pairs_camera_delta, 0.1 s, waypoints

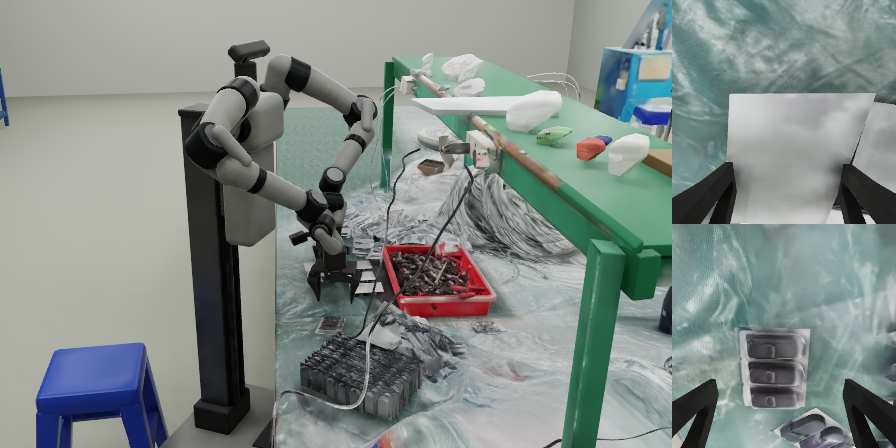R -2 184 1748, 1 92 39, 98 6 -17, 80. L -28 132 1912, -13 98 18, -25 -20 95, 60. Camera 840, 0 -94 -34

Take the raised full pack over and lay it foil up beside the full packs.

R: position x=-1 y=+5 z=+1 rotation rx=-0.2 ry=+0.9 rz=-0.4 grip=+1 | L: position x=+0 y=-1 z=+0 rotation rx=+0.5 ry=+0.6 rz=-0.3 grip=-5
